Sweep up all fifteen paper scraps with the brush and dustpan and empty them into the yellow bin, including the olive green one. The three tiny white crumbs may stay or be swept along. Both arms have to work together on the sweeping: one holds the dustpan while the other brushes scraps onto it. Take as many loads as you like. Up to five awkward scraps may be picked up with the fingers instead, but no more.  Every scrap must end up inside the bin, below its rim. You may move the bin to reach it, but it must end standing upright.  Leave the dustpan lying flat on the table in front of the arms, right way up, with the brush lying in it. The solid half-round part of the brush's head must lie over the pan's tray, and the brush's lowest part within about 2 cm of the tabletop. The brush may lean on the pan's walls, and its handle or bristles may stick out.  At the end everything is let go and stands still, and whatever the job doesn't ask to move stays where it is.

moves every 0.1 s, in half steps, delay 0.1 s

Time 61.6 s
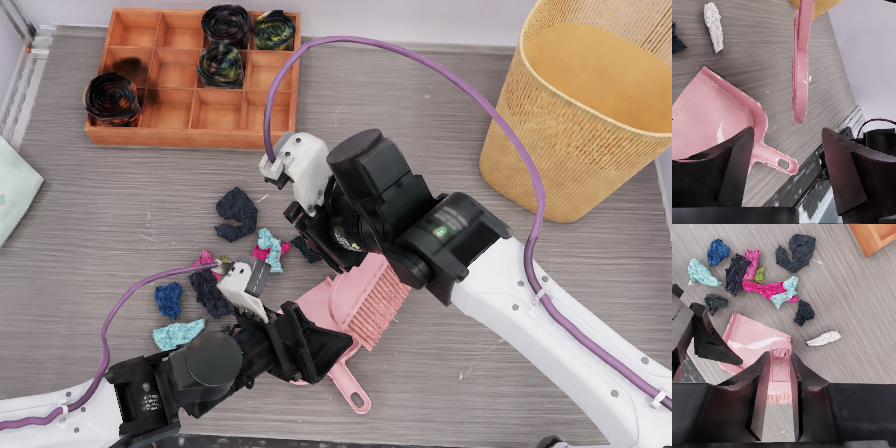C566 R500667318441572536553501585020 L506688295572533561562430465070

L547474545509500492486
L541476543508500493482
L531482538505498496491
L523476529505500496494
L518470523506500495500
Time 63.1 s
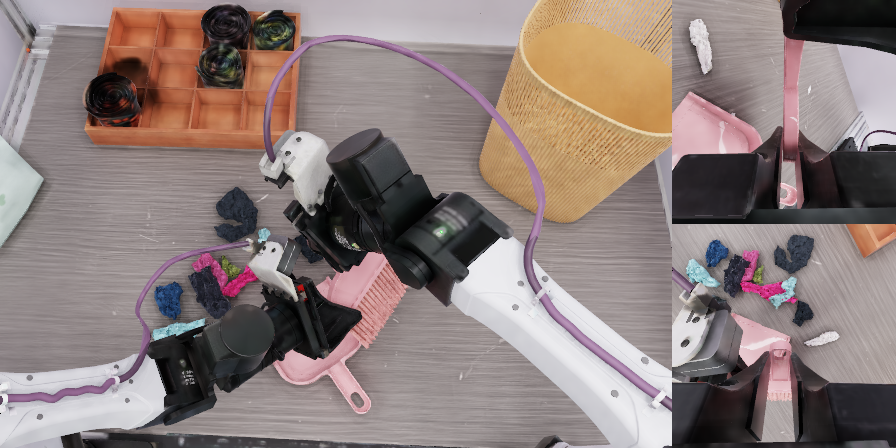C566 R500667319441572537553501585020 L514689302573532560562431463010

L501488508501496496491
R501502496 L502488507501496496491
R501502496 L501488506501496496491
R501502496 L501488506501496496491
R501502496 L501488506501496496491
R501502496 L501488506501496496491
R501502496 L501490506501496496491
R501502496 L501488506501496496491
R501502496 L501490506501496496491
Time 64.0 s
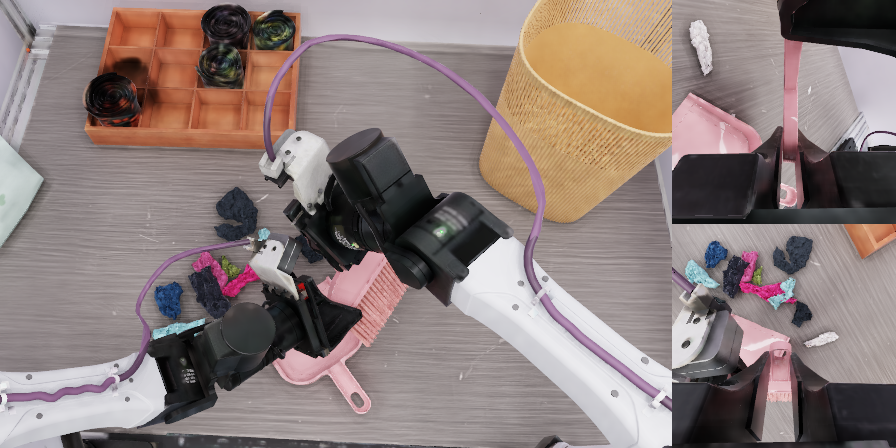C566 R500667319441572537553500585020 L514688302573533560562431463010

R501502496 L501490506
R501502496 L501492506
R501502496 L499492504
R502502494 L499492504
R502502494498498499517 L499494504
R502502494498500499517 L499494504
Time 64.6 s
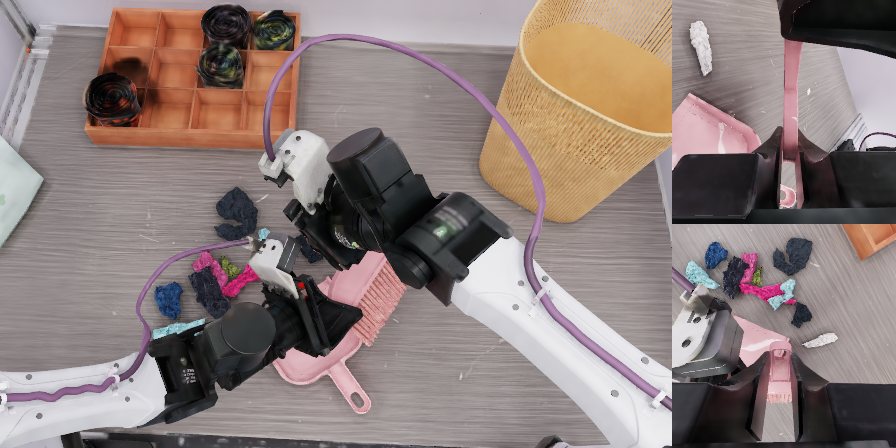C566 R500667319441571537553500585020 L514688302572532561562430464010

R502504494498500499516 L500494503
L501514486499508504491
R498498503 L499524477498512509491
R498498503 L498524479498512509491
R498498503 L498524479498512509491
R502496497500500500500 L498524479497510508491
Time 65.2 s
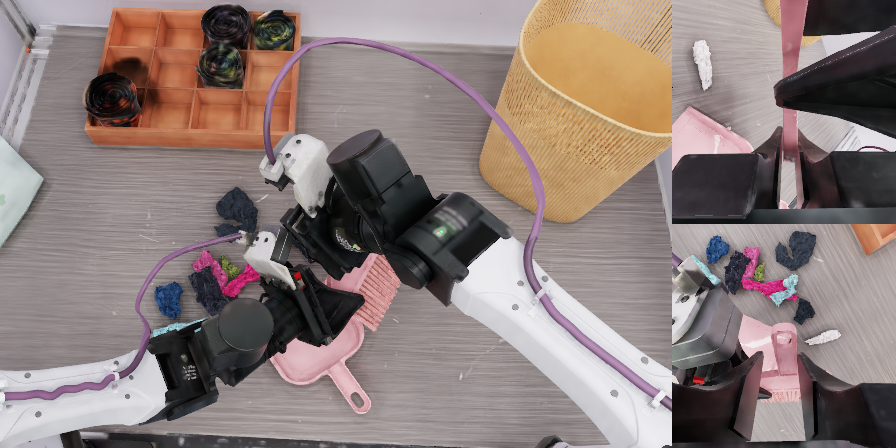C566 R500668318441573535553501585036 L514684306570528566560428466010

R506492495 L497524480497510508491
R514482488498498499500 L498522483497508508491
R523474482 L497518488498506506491
R531454485503502500500 L492526491507516520491
R538438489506506502500 L486536499515524534491
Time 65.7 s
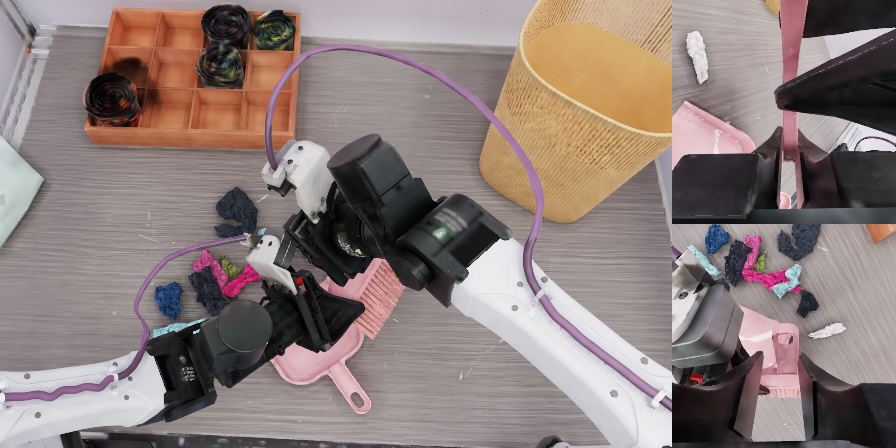C566 R502669316443576533553503585036 L515685303573529561559429462010

R534432491514516508500 L466538532527534550491
R528428496522524514500 L450538565537540565491
R516450489529532519500 L436516607549542569491
R508484483530536517500 L439486626556550566491
R502512477528536516527 L442474629555548561491
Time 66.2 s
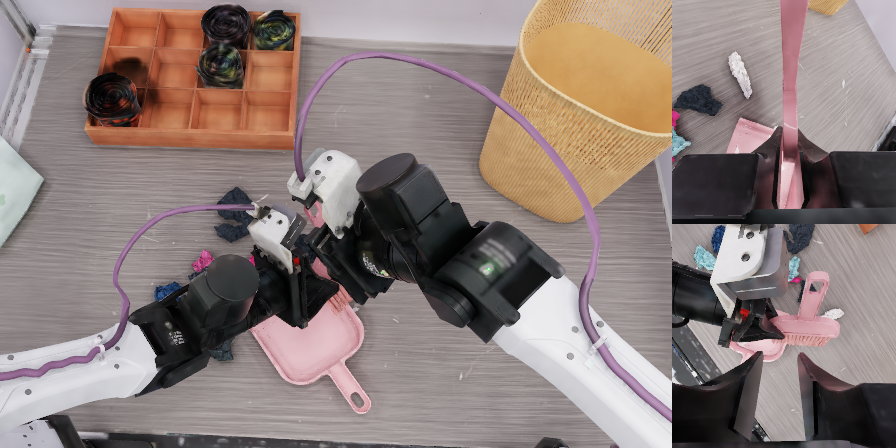C566 R508663308443572539558502581037 L506689315573539556569457441010

R501518478529538519527 L440480625548544556491
R503514482529540521522 L449496602537534547491
R505508484531540525500 L454504585526526539491
R504504485531542528500 L471502563514514525491
R505508486530542530500 L483494550508504513491
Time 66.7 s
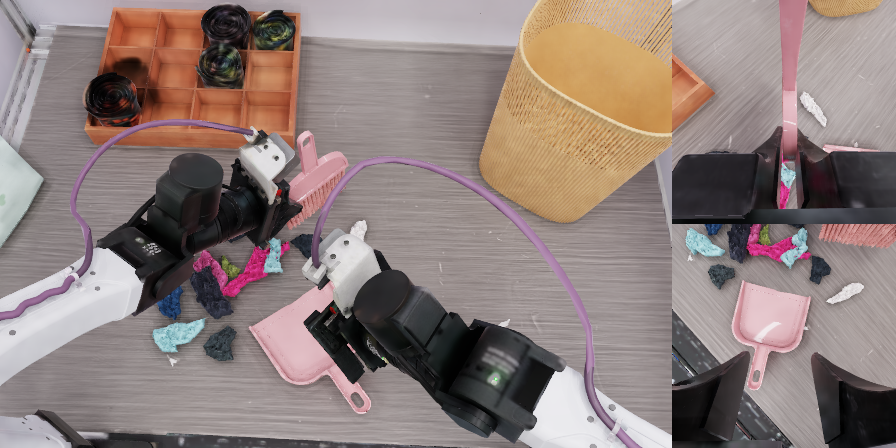C566 R510676294447568551568498574065 L494683339571541557564495424010

R507512488529542531500 L494494528501502506491
R508514489529542531500 L498500516
R512516487528540533500 L500504510
R516516482528538533500 L501504508
R515510484525534533500 L503504510
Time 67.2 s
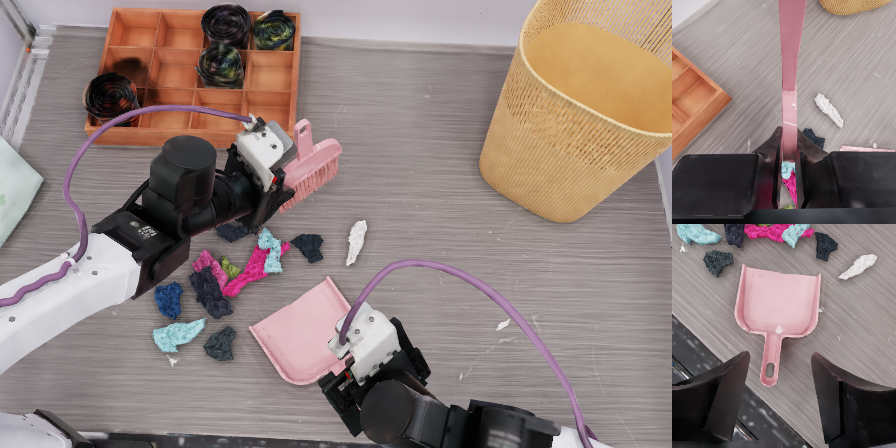C566 R513686283448559562575497566065 L492682343570542558563500423010

R509502484524530535500 L503504510
R498500493521522533500 L501502508
R488502499519516529500 L500504503
R486502512515512521500
R483498520512508514500
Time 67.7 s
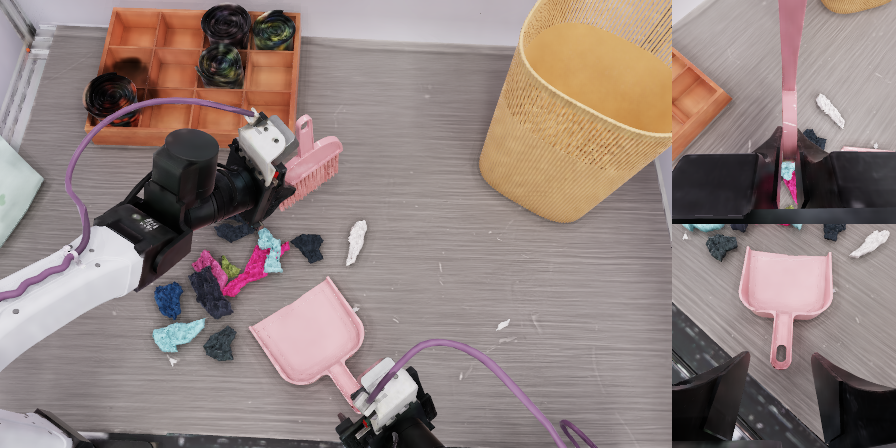C566 R515697274445548568578500563065 L493682344570543557563499422010

R485492526512510511500
R491492528511510508500
R497492528509510504500
R503492527510510500500
R499488524510510500500
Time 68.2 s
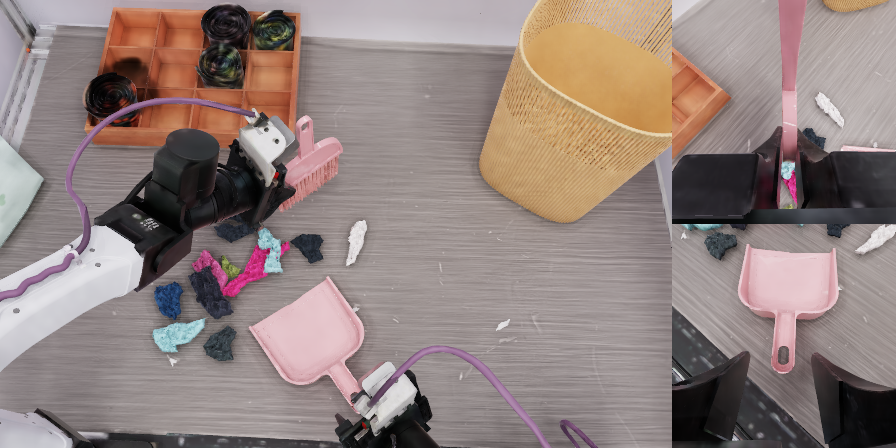C566 R515700274444547569578501562065 L493682344570544556563499422010

R497486520509508502500
R497484520510508503500
R496482519509508504500
R497482520509508504500
R497482520510508503500
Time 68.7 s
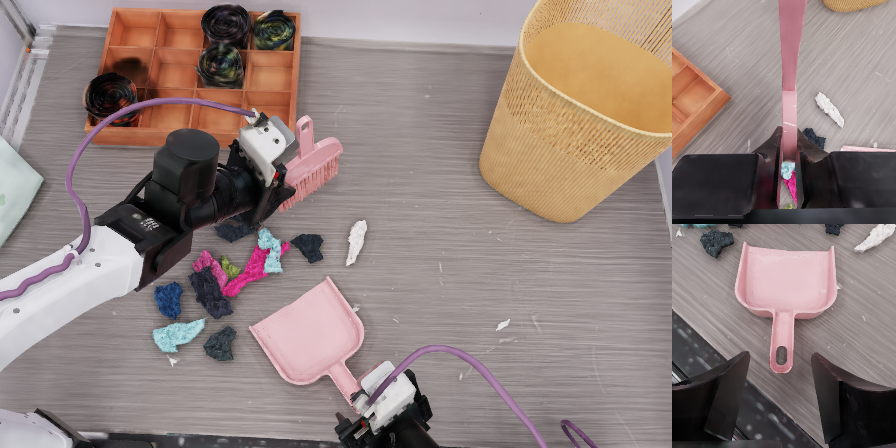C566 R515701274445547569578500562065 L493682344570544556563499422010

R499482519509508502500
R499486514509506502500
R500488510506504502500
R498488506
R498492503
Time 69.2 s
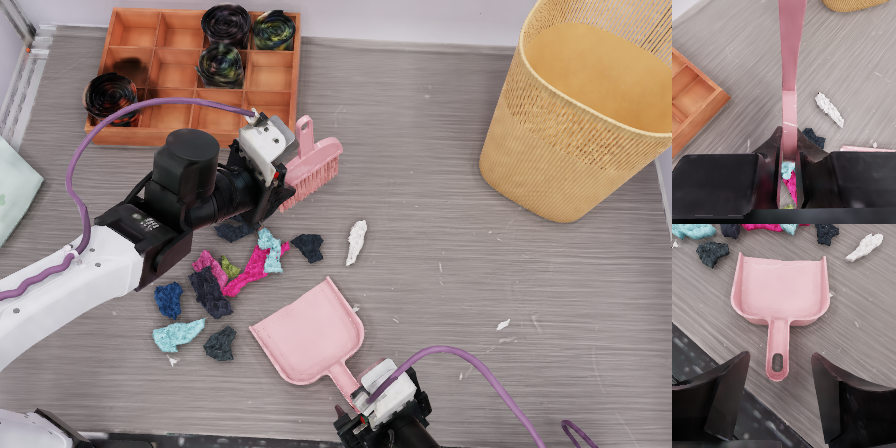C566 R515700277447544572580498560065 L493682344570544556563498422010

R497496500
R498496499
R497496498
R497498498
R497496498
R497498498
R497498498
R498498499
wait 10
R487500500498500506500
R476498502499502512500
R472506504499502512500
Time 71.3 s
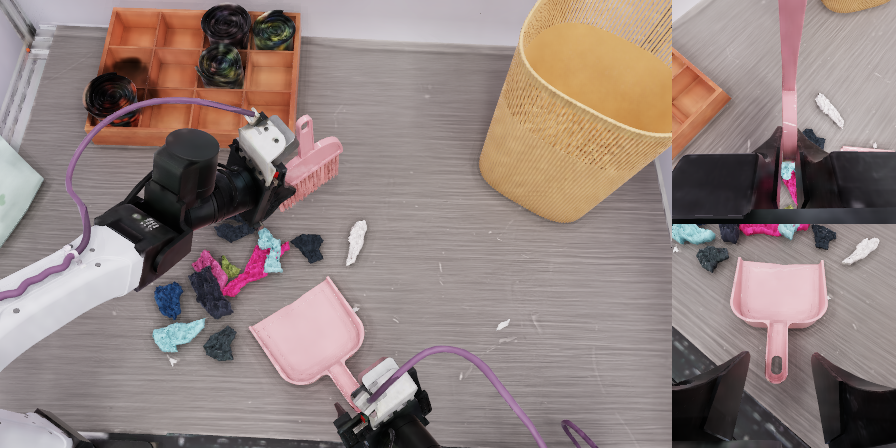C566 R514699277447543573580499559065 L493682344570543556563499422010

R471514506498500509500
R477516508500500507500
R483518510
R487520508500498503500
R491526508
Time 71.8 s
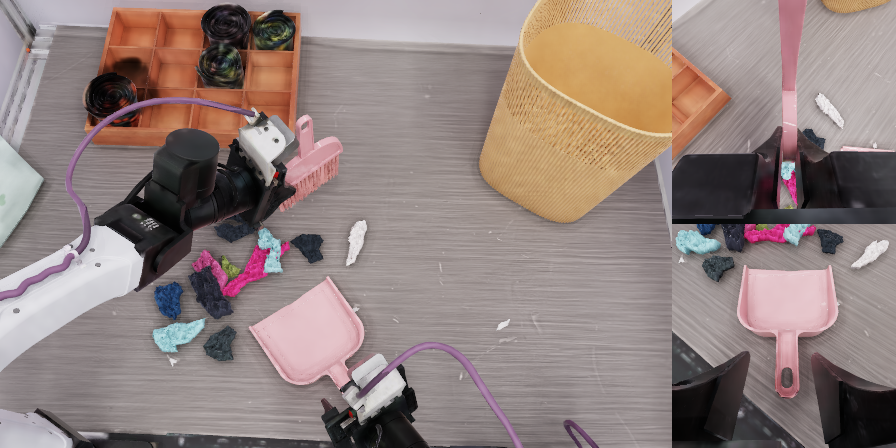C566 R510700279446541574581502558065 L493682344570543556563499422010

R497530508
R500532507
R502532507501496496500
R505536506499496494500
R511540506500498490500
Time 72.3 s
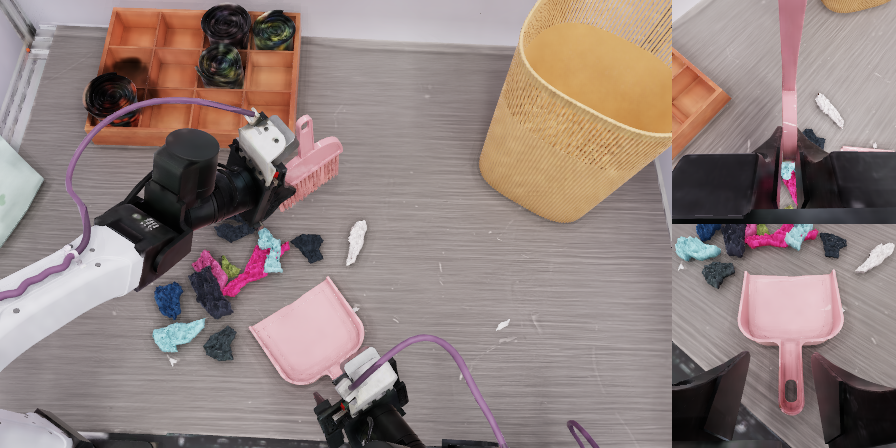C566 R508702281446540574582503558065 L493682344570543556563499422010

R518544506500498487500
R519538501498498489500
R520532500499498492500
R517526498498498493500
R516524495499496494500
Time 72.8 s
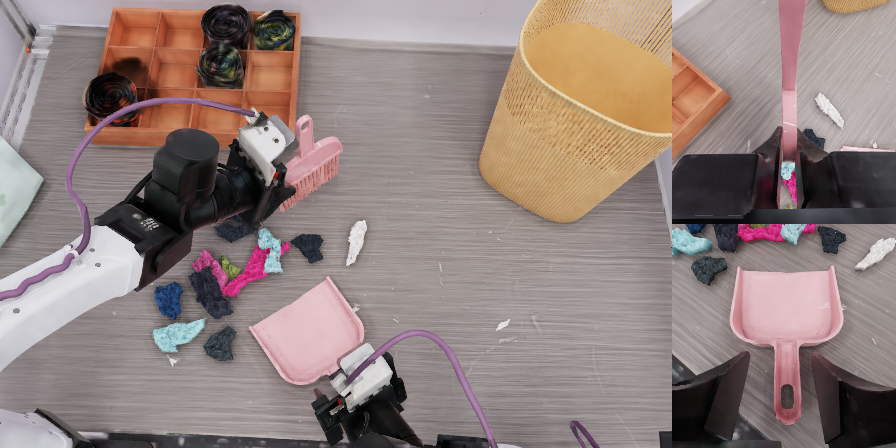C566 R508704282448542575582501557065 L493682344570543556563499422010

R516524495499496492500
R516524495499496492500
R514520498500498493500
R508514499
R503508500
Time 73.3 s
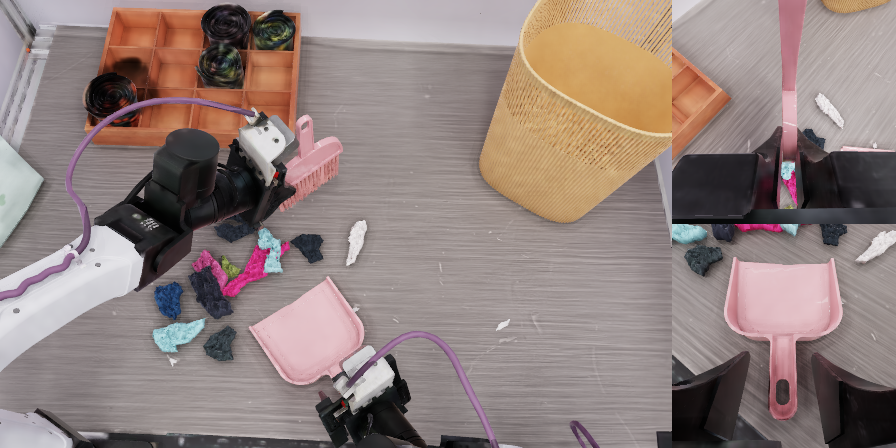C566 R510707282448543574581499558065 L493682344570543556563499422010

hold
hold
hold
hold
hold
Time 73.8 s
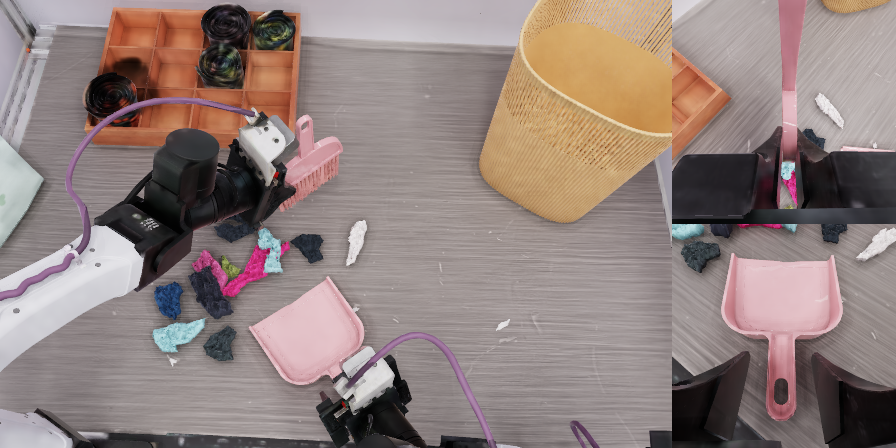C566 R510708282448543574581499558065 L493682344570543556563499422010

hold
R502500501500500500460
R502500501500500500460
R502498501500500500460
R500498500500500500473
R500500500500500500475
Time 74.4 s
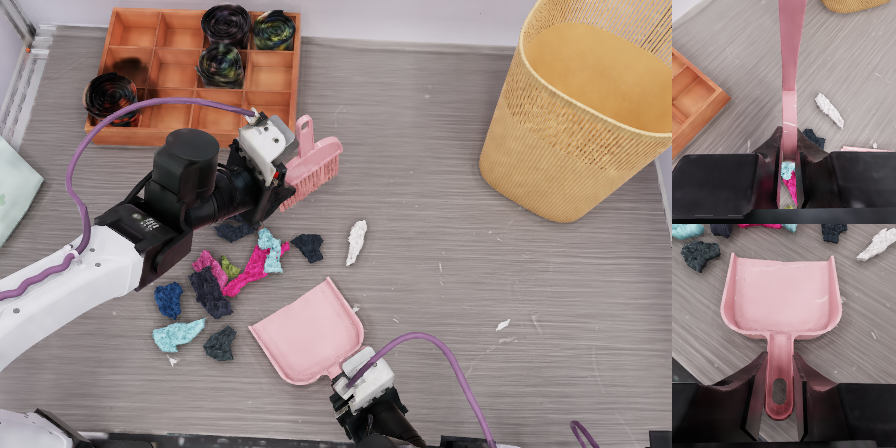C566 R510708282448543574581499558025 L493682344570543556563499422010

R500498500500500500476
R500498500500500500476
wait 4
R506490499508498499490 L500500500
R513482500517498498490 L500500503503500500491
R510472493516482492490
R505464486511468488490 L500500503503498500491
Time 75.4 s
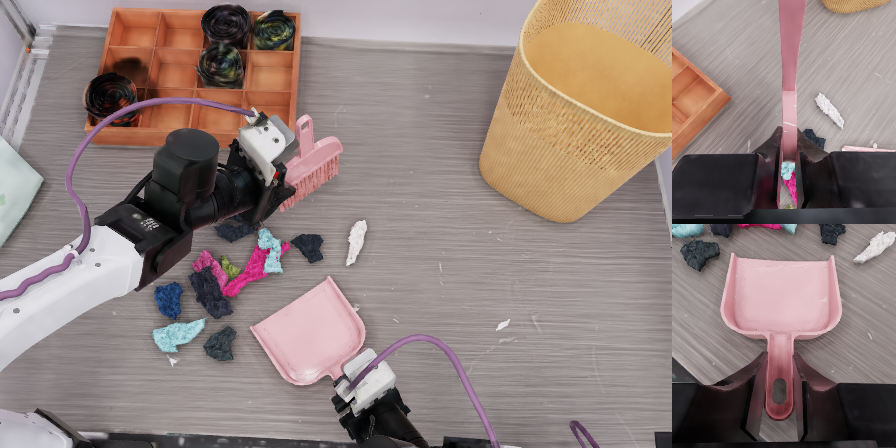C566 R511707281447542574580496560025 L493682344570543557563499423010

R507462500500456490490 L499506502
R513478512490446490490 L499510502501496498491
R531496528487448488490 L497516500
R536508522485444486490 L497522498501496498491
R537512507485440486490 L495532494
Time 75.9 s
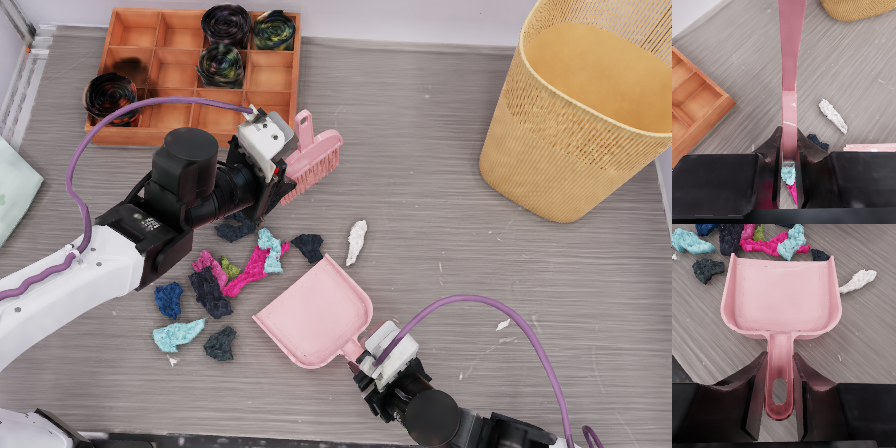C566 R516698289437541566571496570025 L493681346570540559564500424010

R536506502486438489490 L494536491497496500491
R537492500491438496490 L497538490
R535470503496436505490 L498536489
R541460508504436511490 L501538488
R548460509506434515490 L502542487
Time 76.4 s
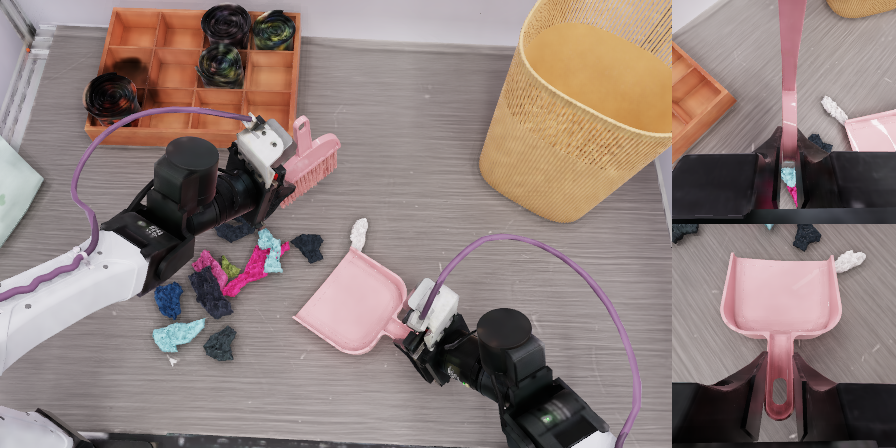C566 R531700297430550551558498581025 L492684346569540561566501425010

R563458519515440521490 L502542487
R574456528519448529490 L501540486
R575470536521464528490 L501536486
R570484540521478525490 L501534488
R540500530509490514490 L501534488
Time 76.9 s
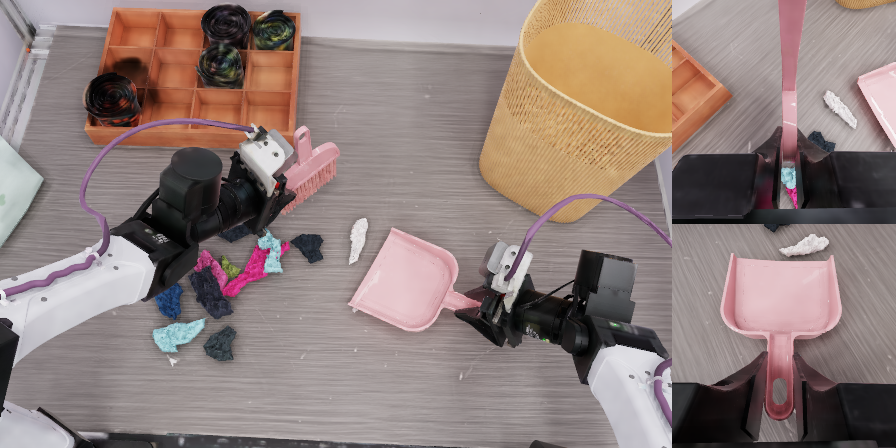C566 R553699308422547541547500589025 L492689346569540561566501425010

R518512523496500505490 L501536486
R493502512490500497490 L499536484494500501491
R484496511486500492490 L501536486
R476488509489496494490 L500532487
R474476511497494498490 L501534486
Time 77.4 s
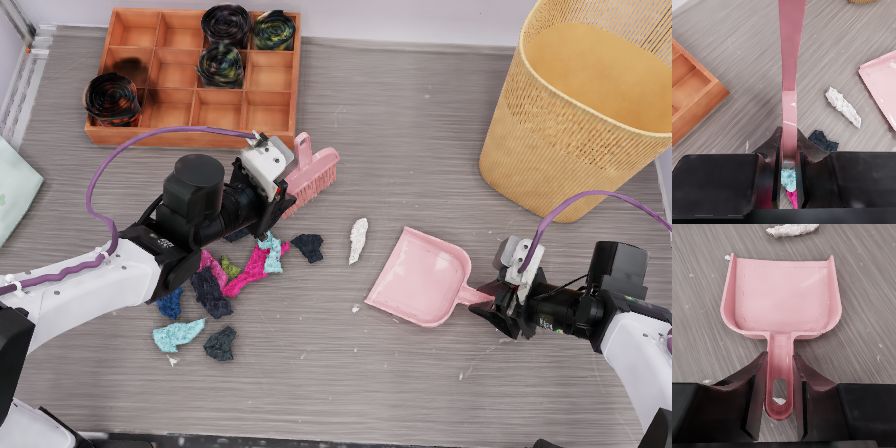C566 R557703310423551538545501589025 L492693346569540561566501425010

R482474511 L499532484494500501491
R487474510 L499530484
R489478514502500507490 L499528484
R490480517502500507490 L499530484494502501491
R489482519505500506490 L499528484494502501491
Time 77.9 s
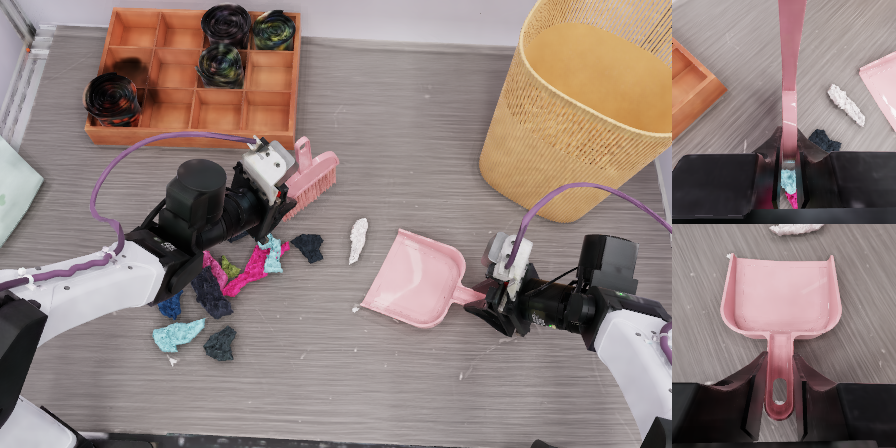C566 R555703310424554537544500590025 L492696346568540561566500425010

R487486520504500505490 L499528484494502501491
R485490516502500507490 L498530483
R483496512501500506490 L498532483
R483500510500500507490 L498532483493500502491
R481506506497498508490 L498530483493500502491
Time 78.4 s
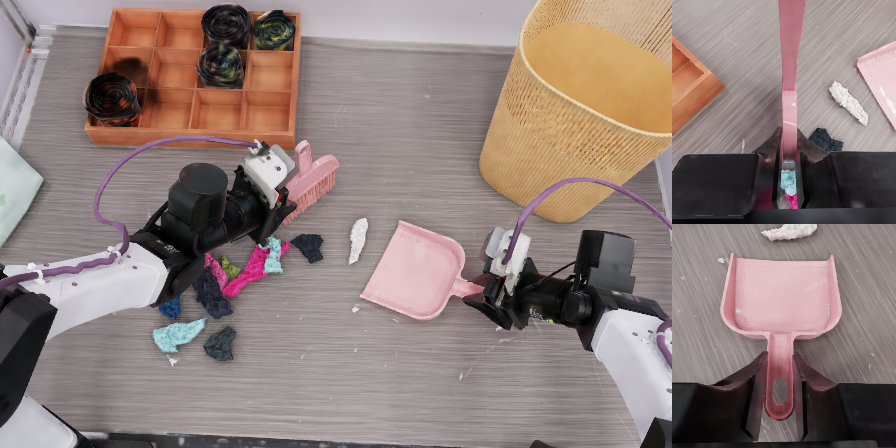C566 R555703313425553539544497590025 L492699346568541561566500425010

R480510500496498509490 L498524486
R479514495493498510490 L499522484
R480516490490498510490 L498520483
R478516486490496510490 L498518483493502502491
R481514486488496509490 L498516483493502502491
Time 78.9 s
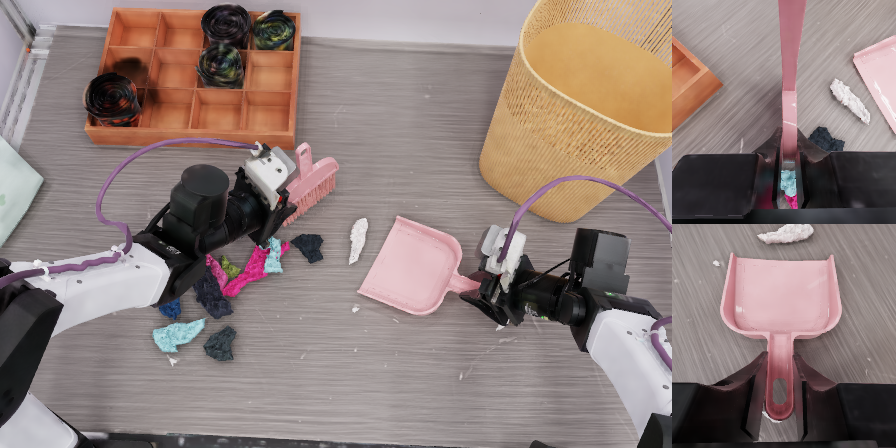C566 R554703315425553540544495590025 L492700346568541561566500425010

R482512484490496507490 L498516483493502502491
R484510485490498507490 L498516483
R485510484491498508490 L498516483
R486510485491498508490 L498516483
R486508485491498508490 L498514486
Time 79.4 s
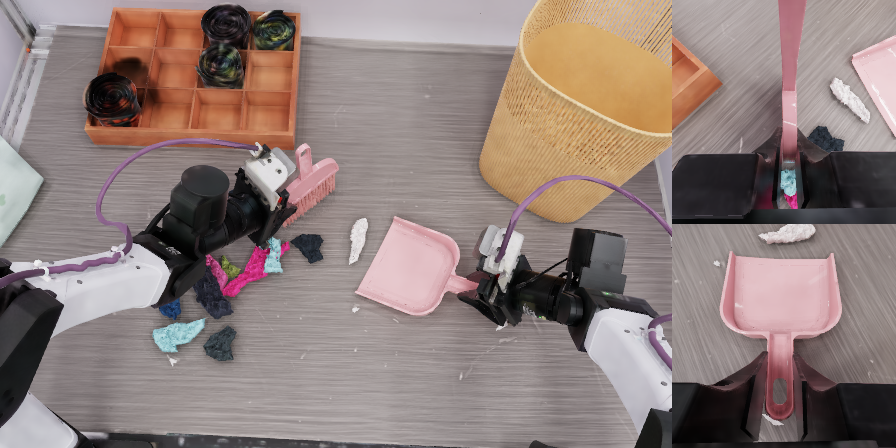C566 R554704314425553539544496590025 L492700345568542560566500425010

R487506488491498508490 L497508490
R488504489492498507490 L499504494
R489502492495498506490 L498502496
R492498494
R495498496
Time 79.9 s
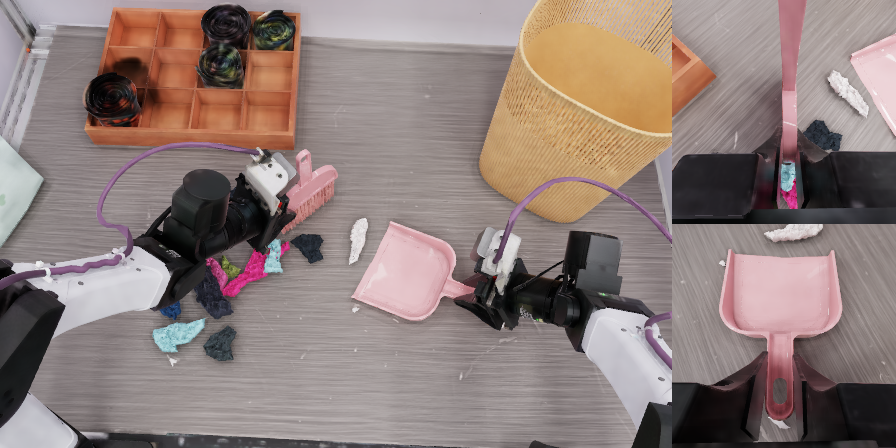C566 R552706313424553537544500590025 L492702344568544559566499425010

R497496498
R497496500 L502496501
R497496500 L502496501
R499496502 L502496501
L502496501
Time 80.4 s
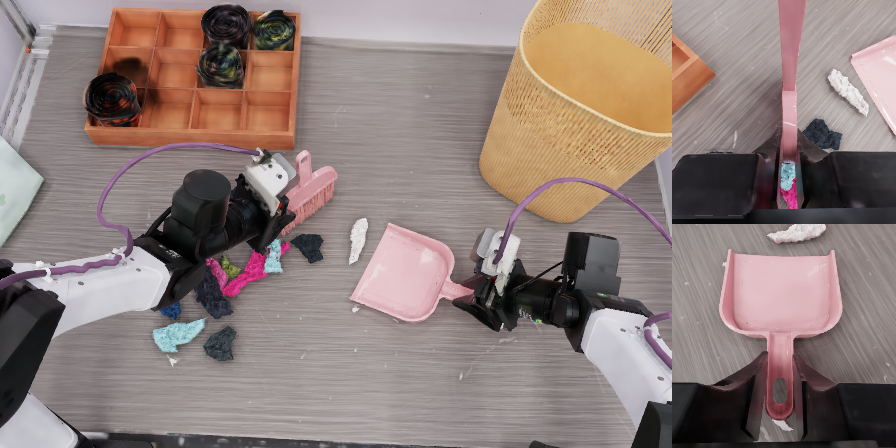C566 R552706313423552537544501590025 L492703344568544559566498425010

L502496501
L502496501
L502496501
L502496501
L502496501
L502496501
L502496501
L502496501
L502496501
R503500502498500496490
R506502502495502494490 L500496500
R507502508494502491490 L500496500
R508500516496502489490 L502496501
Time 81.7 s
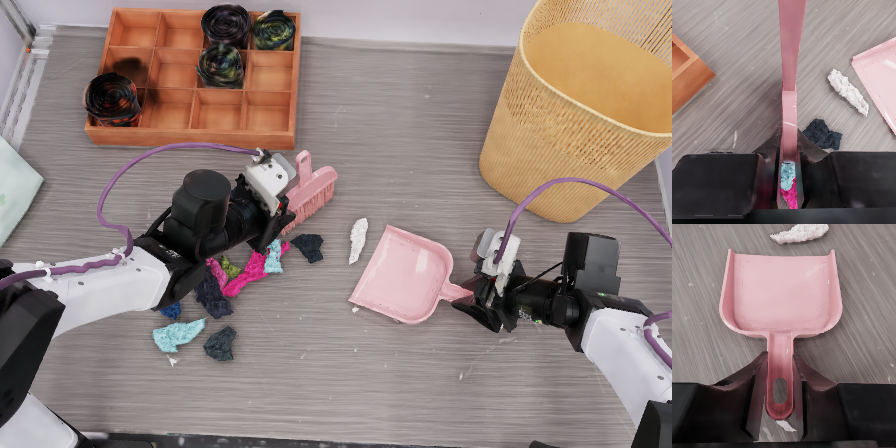C566 R552705312422552536543503590025 L492703344568544559566498425010

R507498520498500489490
R509496522501500488490
R510498517501502488490
R509498514503502490490
R509500512502502491490
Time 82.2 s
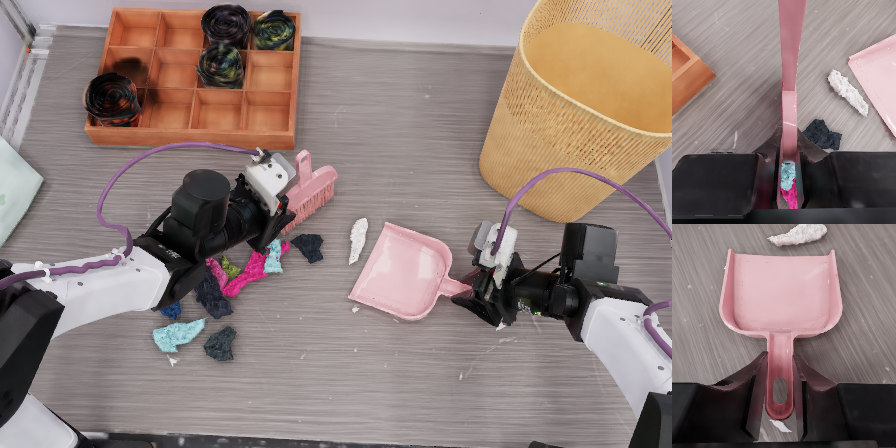C566 R551705314423553534542504591025 L492702344568544559566499425010

R509500512502502491490
R509500512502502491490
R509500512502502491490
R510500510503502492490
R508502506502502494490
R503502502
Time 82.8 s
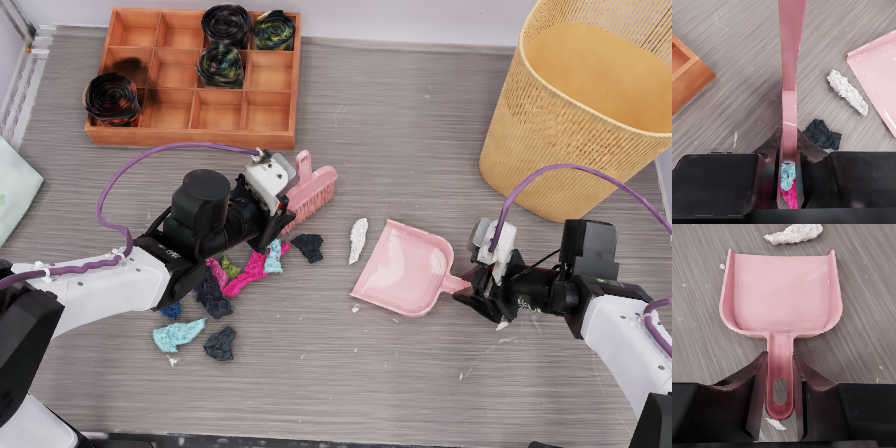C566 R552704315424555535543502590025 L492702344568544559566499425010

R503502502
R504502501
R504502501
R503502500
R503502500
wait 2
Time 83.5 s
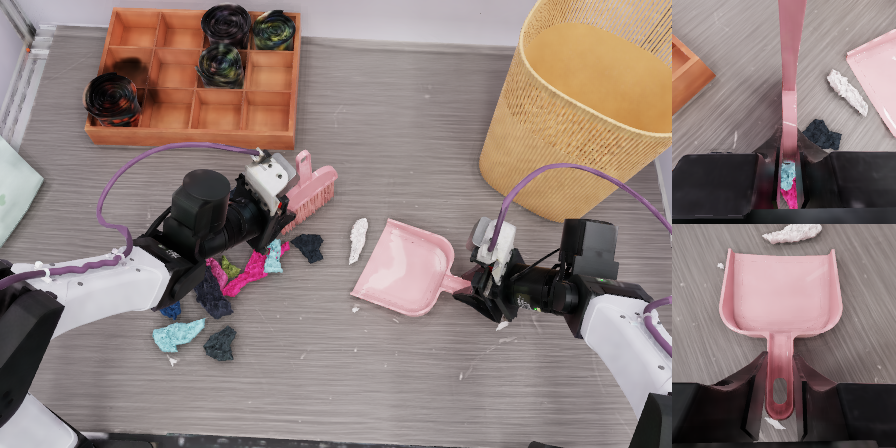C566 R552704315424556535543501590025 L492702344568544559566499425010

hold
hold
R500502500 L498504503503486500491
R498504499 L495508504502472497491
L503508490501460498491
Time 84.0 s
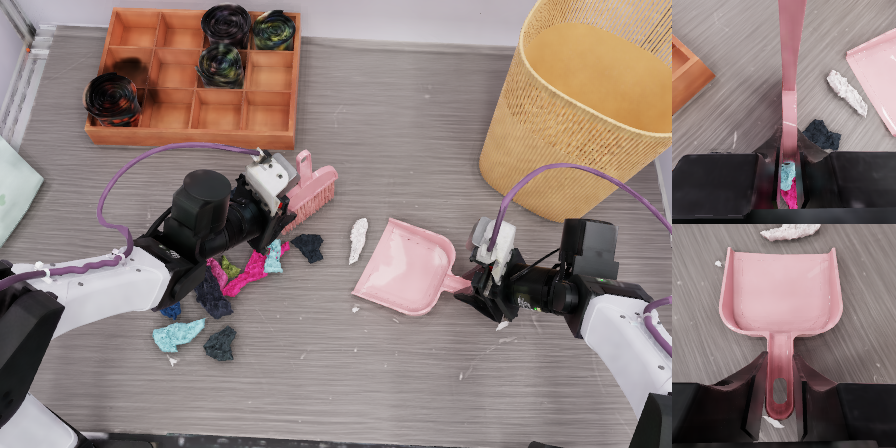C566 R552705315425556535543501590025 L492702344567543560567499426010

R498504499 L505514476500454500491
R498502496 L508514466499454502491
R498502496 L508508466499456502491
R498502496 L506502475500456503491
R498502496 L505502479500458503491
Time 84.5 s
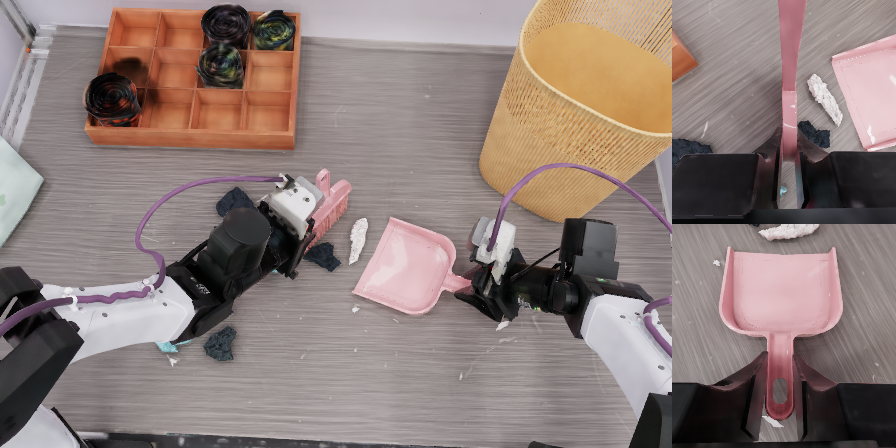C566 R553705315426557536543500590025 L500703336558543569577498437010

R498502496 L508504483499460504491
R498502496 L510506490498460506491
R497502498 L516504495500462507491
R497502498 L519510494498466509491
R497502498 L522524491496476512491
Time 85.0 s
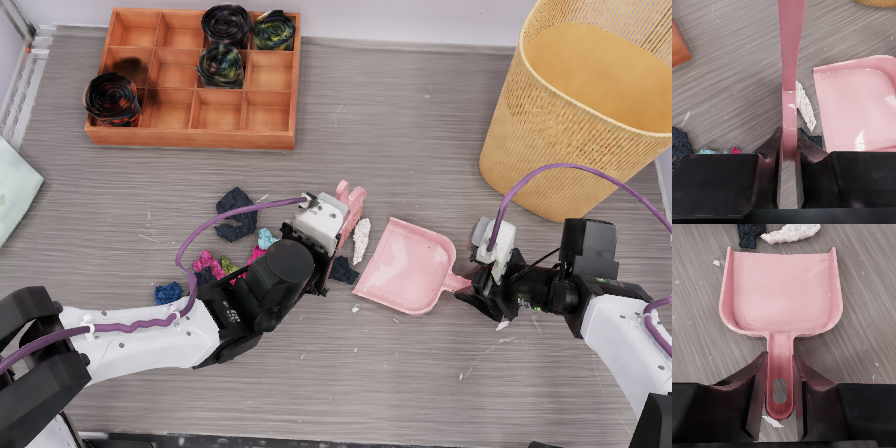C566 R553705315426557536543500590025 L508699330548541578586497449010

R497502498 L524530488495484514491
L526528489498486513491
L528526489498488513491
L528524486499488512491
L525524486498488513491
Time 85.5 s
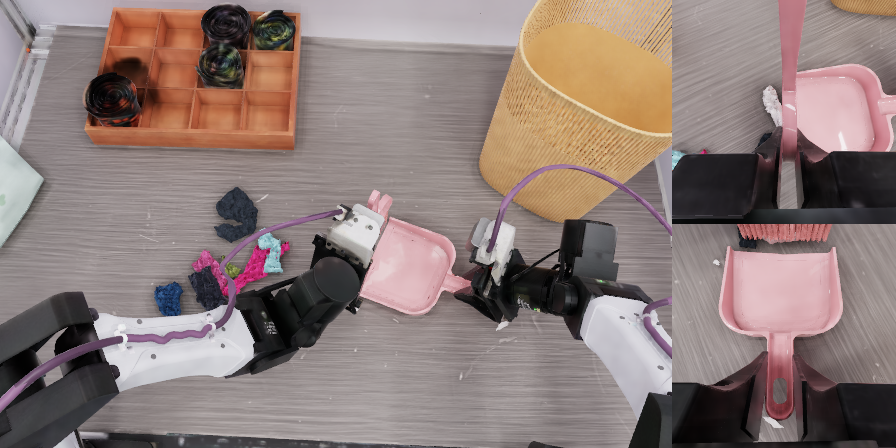C566 R553705315426556536543500590025 L518699326546541579587497451010

L525524486498488513491
L527524487498488513491
L526522489500490510491
L522520491500492510491
L504524498500492510491
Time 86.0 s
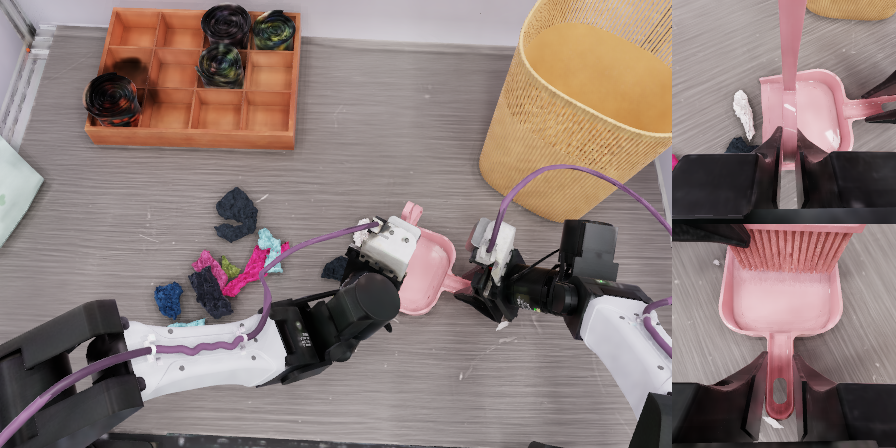C566 R553705315426556536543500590025 L529697321547541578586496450010

L492524507502490511491
L473526513499492514491
L462526517498494516491
R498498496 L449514522498494516491
R498496493496500502490 L439498522498494516491
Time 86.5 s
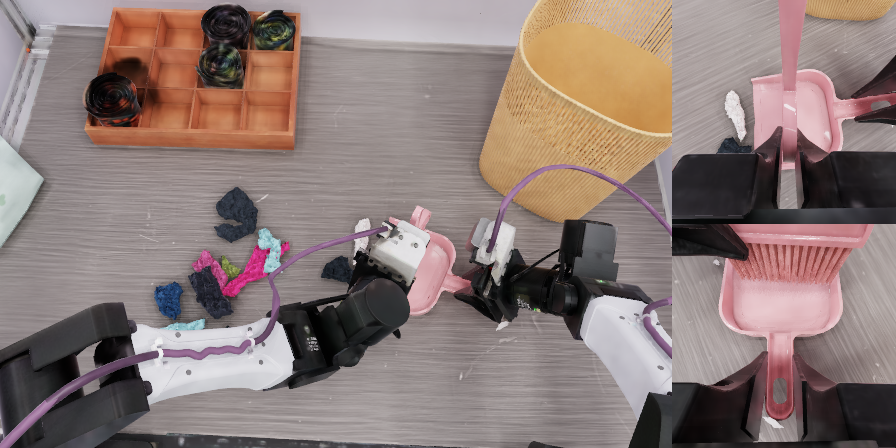C566 R553705315426556536543500590025 L531697320548541578586496449010

R498494496 L441486526500492513491
R498490499499500502490 L448474526503490510491
R498490499 L463488520501492508491
R498490499 L468510513500492513491
R498490499 L469520512499492514491
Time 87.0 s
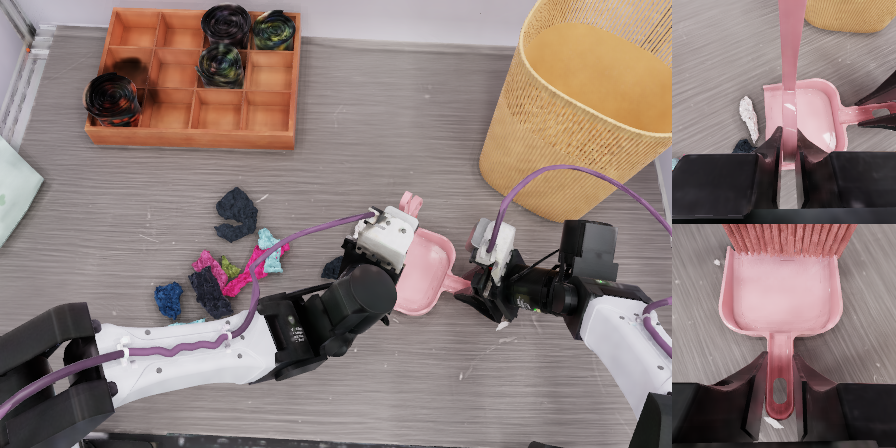C566 R552705315425556536543500590025 L527691322547540578587495450010

R498490499 L470520513499494514491
R500490500 L470518513500494513491
R500490500 L472518514500494513491
R500490503 L473516513500494510491
R502492507 L478514509501494508491
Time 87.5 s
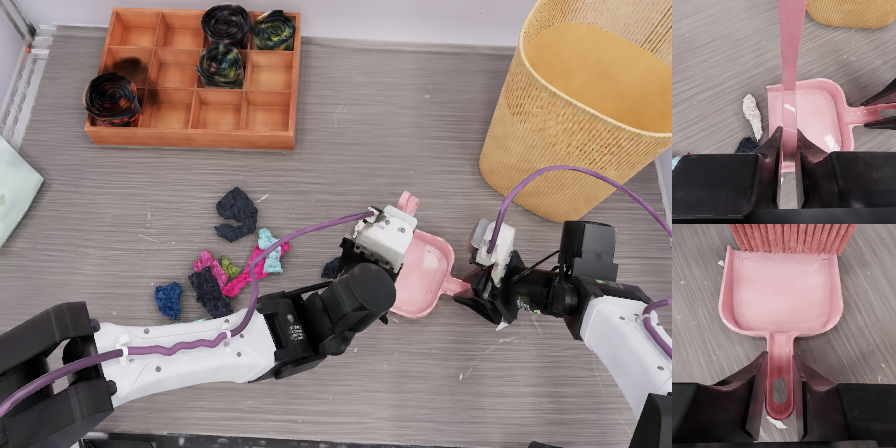C566 R552705314425556534543502590025 L525692323546542578587497451010

R503492510 L484510505501496506491
R503492510 L489508502
R504494511 L494504501
R503496510
R503496510
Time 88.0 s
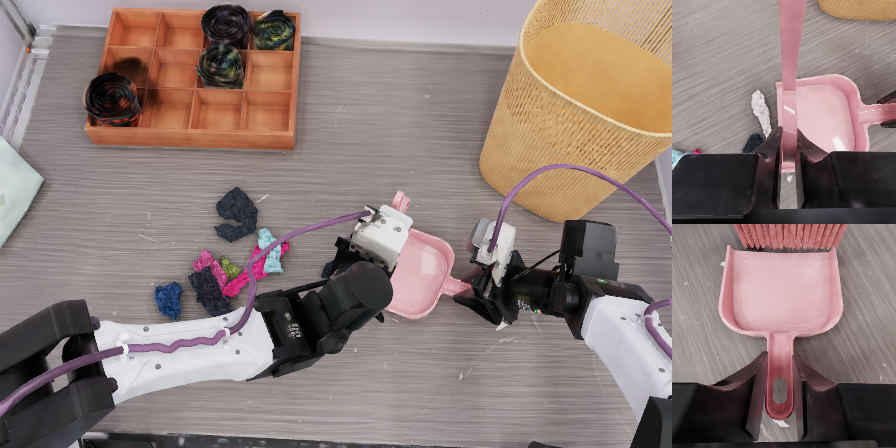C566 R552704314425556534543503590025 L523694324543543579588500452010

R502498507
R502498507
R502498507
R502498504
R502498504
R502500504
hold
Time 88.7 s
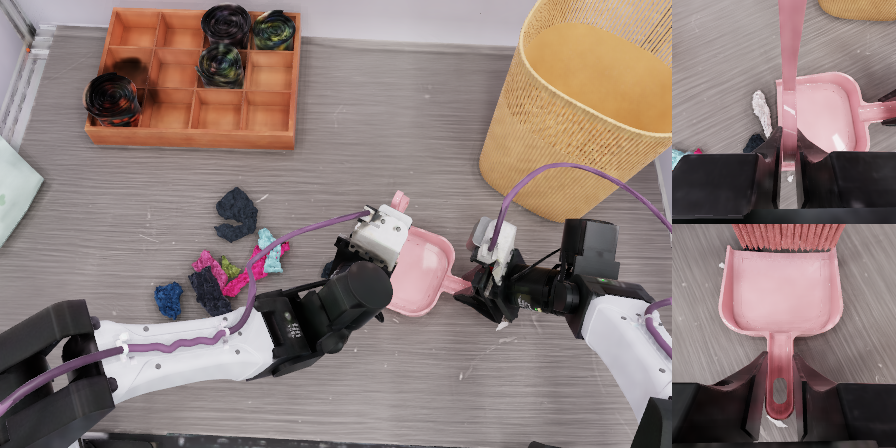C566 R552704315425556535543502590025 L523694324543543579588500452010

hold
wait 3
L495494504501504498491
R501504498500500497490 L490492507502510497491
R501504498 L459488522502512497491
R500504500 L437482535504516495491
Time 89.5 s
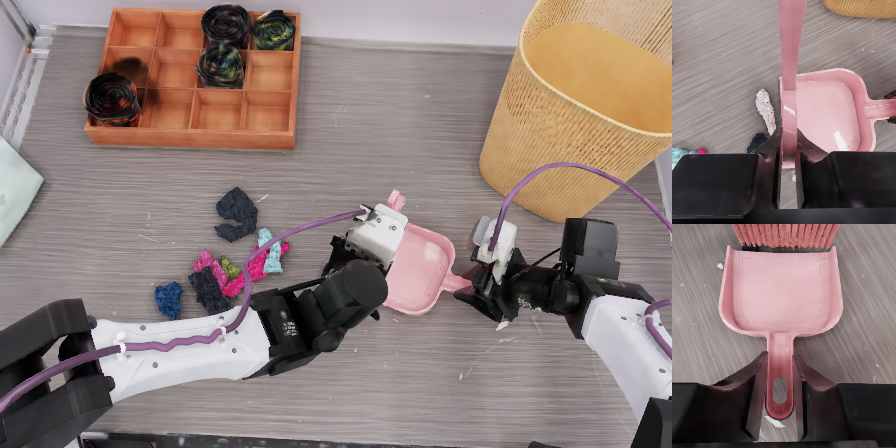C566 R552704315425556535543501590025 L520695325542544579588501452010

R500504500498500496490 L419476549504512491491
R500506500 L414472558507508488491
R498506499 L443496543507504488491
R496504499497500498490 L470526527507504490491
R496504499 L498544506504506495491
